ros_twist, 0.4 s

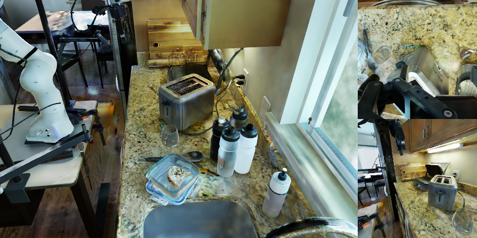R 376 132 391, 15 -25 -96, 8 97 -24, 87. Camera 474 -1119 837, 10 80 -59, 99 -12 0

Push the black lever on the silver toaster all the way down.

twist: {linear: {x: 0.041, y: -0.053, z: -0.058}, angular: {x: -0.01, y: -0.07, z: 0.20}}
gripper: {position: 0.044}
